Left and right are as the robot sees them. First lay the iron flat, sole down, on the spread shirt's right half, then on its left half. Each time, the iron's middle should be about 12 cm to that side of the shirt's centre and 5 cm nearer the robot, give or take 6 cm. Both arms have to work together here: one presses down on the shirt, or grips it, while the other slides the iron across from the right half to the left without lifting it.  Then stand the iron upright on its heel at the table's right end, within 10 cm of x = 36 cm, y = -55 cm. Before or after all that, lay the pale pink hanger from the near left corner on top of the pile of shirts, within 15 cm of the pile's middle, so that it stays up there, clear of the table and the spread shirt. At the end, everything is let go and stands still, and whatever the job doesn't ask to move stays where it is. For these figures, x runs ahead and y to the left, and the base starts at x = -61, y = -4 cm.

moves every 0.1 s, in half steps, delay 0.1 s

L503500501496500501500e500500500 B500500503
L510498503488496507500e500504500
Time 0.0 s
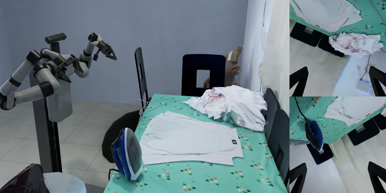C520 R411618654573564476557461572089e316648646 L452620769572563472502538592089e382647837

L521496505475492513500e502506499
L535490515462486518500e504508499
L549484523451482522500e504512499
L563486533444476527500e506514498
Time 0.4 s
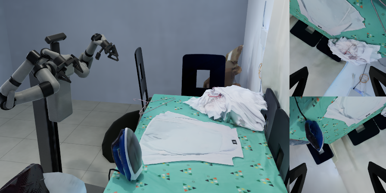C520 R411618654573564476557461572089e316648646 L457620770567565464491555583089e383648837

L575494543437470531500e506516498
L585504554432466535500e505518496
L595518570431460538500e505520496
L600538583431454540500e507522495
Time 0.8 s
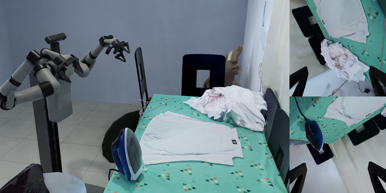C520 R411618654573564476557461572089e316648646 L473621778561561449460579546089e384651836

L601562591433450543500e506524494
L597588597436446546500e506526494
L587612598443444548500e507524491
L570632594449444548500e505524492
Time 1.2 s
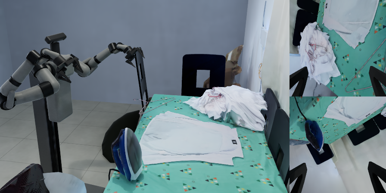C520 R411618654573564476557461572089e316648646 L494636796561556444428568489089e386656835

L553650587456446550500e505524492
L532656578464450549500e505522490
L513654565473454548500e505520490
L497642552478458544500e505520490
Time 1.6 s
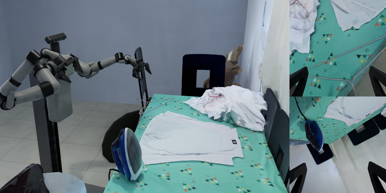C520 R411618654573564476557461572089e316648646 L503668812560563450422531445089e387660834

L486626539482464538500e504516492
L483604530488472532500e502514493
L483574519492480524500e502510495
L489540510497488514500e503506497
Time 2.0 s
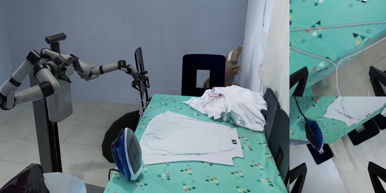C520 R411618654573564476557461572089e316648646 L500694819552573456432504426089e388663832

L498510507499494504500e501502497
L501498504
L501496502
hold
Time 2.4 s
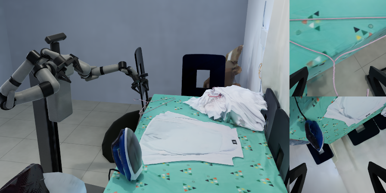C520 R411618654573564476557461572089e316648646 L500697820550575457435501424089e388664832

hold
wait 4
L503512503499500498460
L506522504499500498460
L510546505498500501460
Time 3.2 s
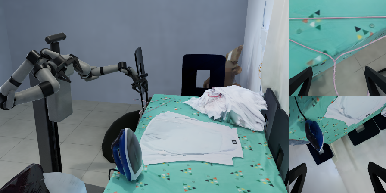C520 R411618654573564476557461572089e316648646 L500698820551575458435501424066e388664831

L513562508498498501476
L511562507499498498492
L508556504
L507538502
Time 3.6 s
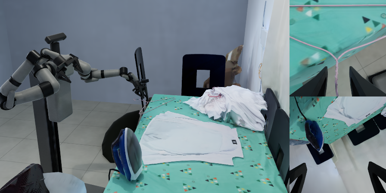C520 R411618654573564476557461572089e316648646 L501710821551575458436500423031e389666830

L504522501
L504508501
L504504501
L502508499
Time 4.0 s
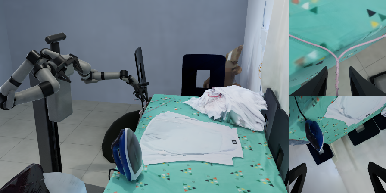C520 R411618654573564476557461572089e316648646 L502715822551575458436500423031e389667829

L503510501
L503508501
L503506501
L502504499
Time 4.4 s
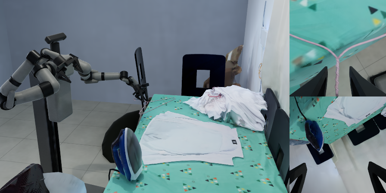C520 R411618654573564476557461572089e316648646 L502717822551575458436500423031e390667829

hold
hold
hold
hold
hold
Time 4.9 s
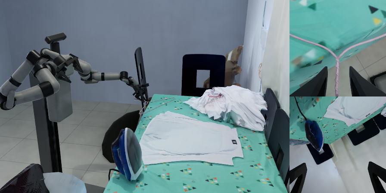C520 R411618654573564476557461572089e316648646 L502717822551575458436500423031e390668829

hold
hold
R495498487505504496485 L500500500498500501468
R492496473510508492485 L500498500500500500468
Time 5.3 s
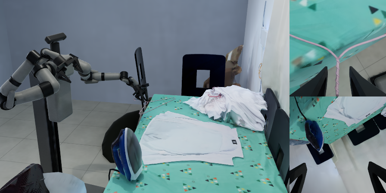C520 R411618654574563476557460572085e315648647 L502717822552575458436501423025e390668829

R487492452516512486492 L499498498500500500482
R483490434523518481500
R472490417529524475500
R467490408533528473500
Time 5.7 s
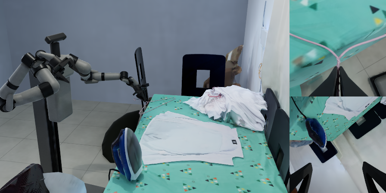C520 R408616645578558477558447561073e313653651 L502717822552575458436500423004e390668829

R460494406535532473500 L502490499
R456496414535534473500 L502478499
R453502421535534474500 L502460499
R448506425538534476500 L505446496
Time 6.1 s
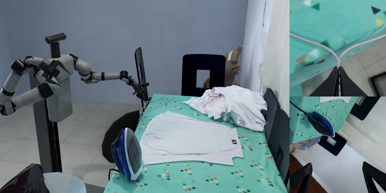C520 R400614628583549472556425534073e310661658 L502715823552575459438501422004e390667829

R446510432538532476500 L504432499
R445512435538532476500e504538535 L502424499498500501496
R443516442541530477500e508538533 L504410505500498500496
R441516449540528475500 L504406505500498500496
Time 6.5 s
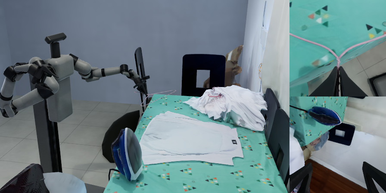C520 R390616615584543466546411501073e309668665 L503701824553574459439501421004e391664831

R439518456539524473500 L505402507500498500496
R439522460541522472500 L503404508500498500496
R439530467544520474500 L505406507500498500496
R441536472544518474500 L506410504500498500496
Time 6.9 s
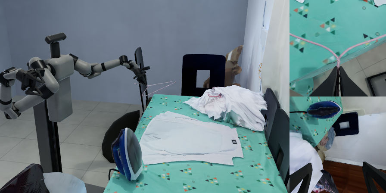C520 R378619606585538463528409470073e310673672 L504683827554575461442500419004e393659833

R449536478538514476500 L503426503
R455534482533512480500 L504436505500498500496
R468526488526508484500 L501454504
R475522490519506489500 L501464504
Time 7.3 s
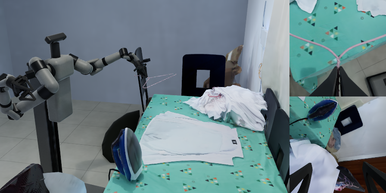C520 R369625602587534463510416447073e310677678 L504669828555575462443501418004e396654835

R488514496511502494500 L501480502
R495508498506500498500 L500490500
R500504500
R500506500
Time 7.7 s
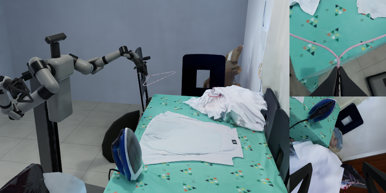C520 R367627601587533463506419442073e310678680 L504666829555575463443501418004e397652835

R500506500
R500504500 L499496498
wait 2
B505501499
B510502498
B515503498
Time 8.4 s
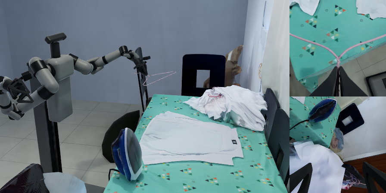C520 R367627601587533463506419441073e311678680 L505666828555575462443501418004e397652835

B518504498
B519504498
B519505497
B519505497
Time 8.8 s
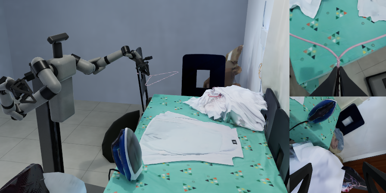C520 R371627600587533464506419441073e315678679 L509666827555575462443501418004e402652834

B519505497
B519505497
B518505497
B518505497
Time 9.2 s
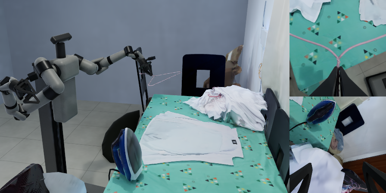C520 R375627599587533463505419441073e319678678 L514666826554575462442500418004e407652833

B518505497
B519505497
B519505497
B519505497
